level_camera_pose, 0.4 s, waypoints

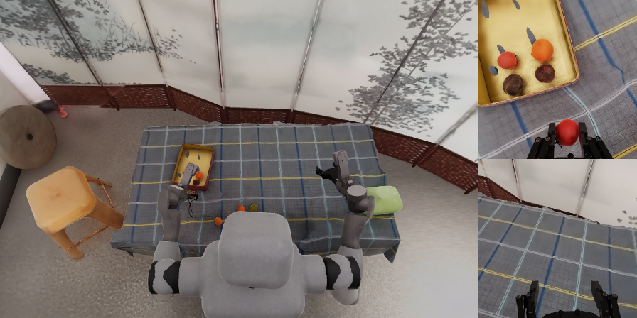R 374 1138 582, -18 57 80, 97 -4 25, 70. L -228 1306 525, 17 90 40, 92 -1 -39, 30. Camera 1397, -1 88 48, 100 1 0
R593784396482557580597496525070 L443826381517590540592499461030

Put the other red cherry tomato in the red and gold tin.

L432827422506594535599500484023
